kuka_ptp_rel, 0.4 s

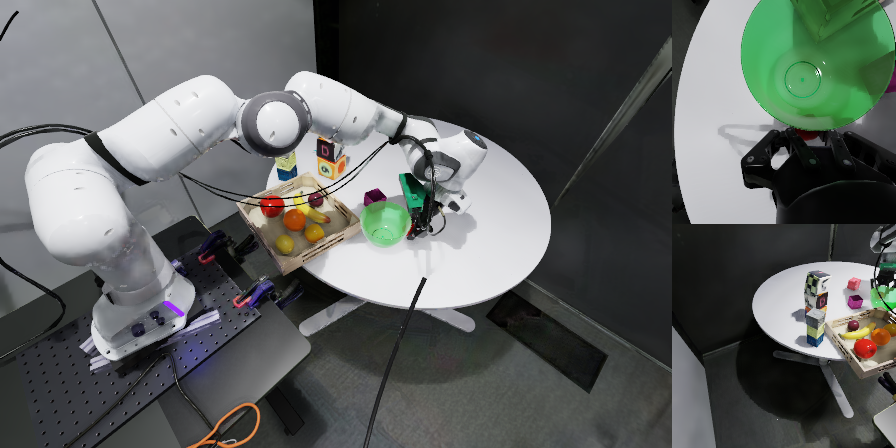R joints -4 74 -33 -56 39 104 4, 652 -244 19, -22 19 -96, 65 76 1, 44. Camera 55 -542 758, 46 48 -75, 73 -69 0

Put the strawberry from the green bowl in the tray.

PTP_REL {A1 -0.35, A2 -2.98, A3 -1.70, A4 1.87, A5 0.02, A6 1.38, A7 -2.67}
GRIP(4.3)
